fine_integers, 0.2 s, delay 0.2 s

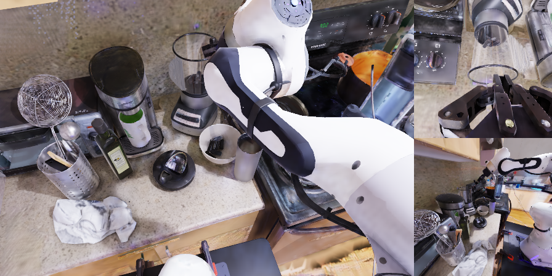R 563 -277 393, 70 7 -71, -11 99 0, 12. Camera -12 -60 832, 57 -18 -80, -31 -95 0
56346,-27673,39253,-1293,23537,500,1180

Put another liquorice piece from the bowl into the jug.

63819,-26029,39155,-1629,22296,775,0
